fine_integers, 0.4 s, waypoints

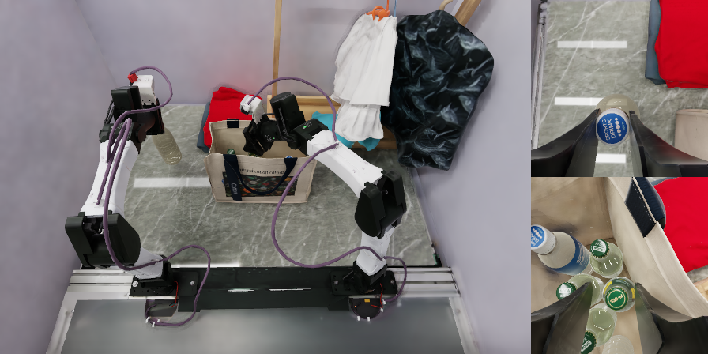R 382 45 227, 34 79 -51, 92 -40 -1, 47. L 425 331 265, 83 3 -56, 4 -100 0, 30. Camera -176 10 961, 51 -1 -86, -1 -100 1
38201,4516,22704,-19621,-12743,-11033,4701,42520,33144,26518,-27588,-482,-14567,3027

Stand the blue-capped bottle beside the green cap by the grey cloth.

38199,4514,22695,-19622,-12743,-11031,4688,43145,33522,23458,-27852,-647,-13859,0
